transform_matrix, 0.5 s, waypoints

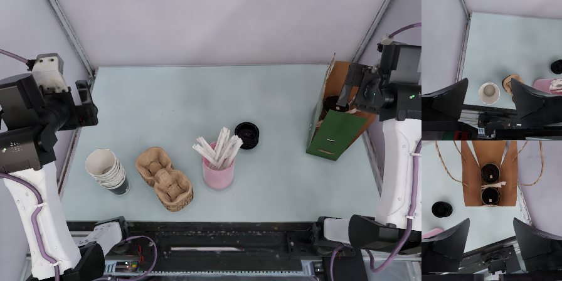R 288 -362 362, 69 -23 -68, -32 -95 1, 83. L 240 350 405, 85 9 -52, 10 -99 0, 83. Camera -171 7 957, 50 3 -86, 1 -100 -3
right matrix: 0.650 -0.316 0.692 0.288 -0.211 -0.949 -0.235 -0.362 0.730 0.007 -0.683 0.362; gripper: 0.083
left matrix: 0.514 0.101 0.852 0.240 0.052 -0.995 0.086 0.350 0.856 0.000 -0.517 0.405; gripper: 0.083

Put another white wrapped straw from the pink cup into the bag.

right matrix: 0.645 -0.314 0.697 0.290 -0.210 -0.949 -0.233 -0.362 0.735 0.004 -0.678 0.364; gripper: 0.084
left matrix: 0.515 0.099 0.852 0.240 0.051 -0.995 0.084 0.350 0.856 0.000 -0.517 0.405; gripper: 0.084
